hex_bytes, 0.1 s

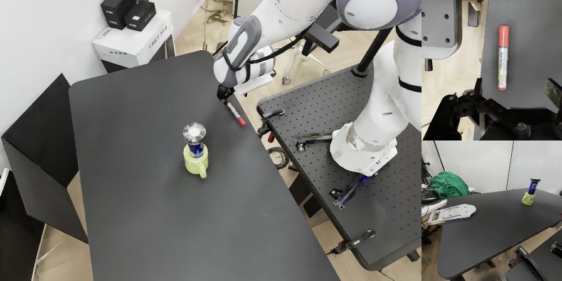R 95 803 687, 0 100 -1, -88 0 -48, 87. Camera 894, 0 85 53, 100 0 0

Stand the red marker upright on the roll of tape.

7FF7F7803800800800014
